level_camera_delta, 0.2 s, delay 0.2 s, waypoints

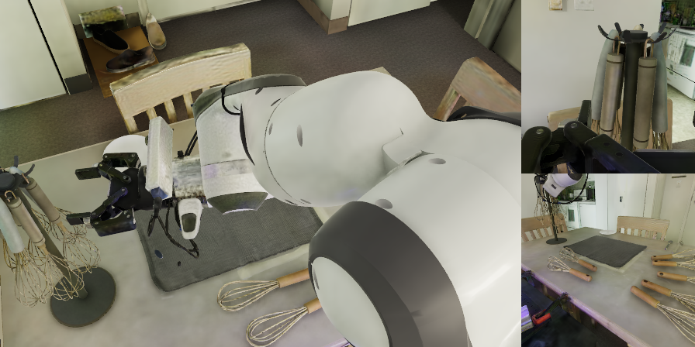R -305 600 443, -99 5 -11, -11 0 99, 88. Camera 958, 0 77 63, 100 0 0

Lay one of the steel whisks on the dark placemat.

R493523509500490500447
